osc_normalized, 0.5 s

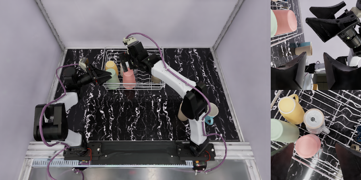R 430 44 216, 70 37 -61, 46 -89 -1, 86. L 342 163 226, 55 -83 -5, -9 -12 99, 37. Camera -174 12 952, 50 1 -86, 0 -100 -1

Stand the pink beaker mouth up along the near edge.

[-0.036, 0.057, -0.047, 0.000, 0.028, 0.061, -0.97, -0.035, 0.002, 0.006, -0.207, 0.085, -0.076, 0.13]
